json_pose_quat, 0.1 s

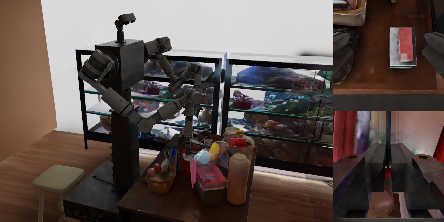R 432 -173 132, 0 -1 -100, 23 -97 1, 6. L 332 245 182, -1 -54 -84, -100 1 0, 72. Camera 849 -1678 947, -32 88 -34, 94 34 0
{"right": {"position": [0.432, -0.173, 0.132], "rotation": [0.003, 0.993, 0.115, -0.003], "gripper": 0.006}, "left": {"position": [0.332, 0.245, 0.182], "rotation": [0.202, 0.676, -0.680, 0.198], "gripper": 0.072}}

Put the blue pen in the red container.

{"right": {"position": [0.432, -0.173, 0.126], "rotation": [0.004, 0.993, 0.118, -0.001], "gripper": 0.001}, "left": {"gripper": 0.074}}
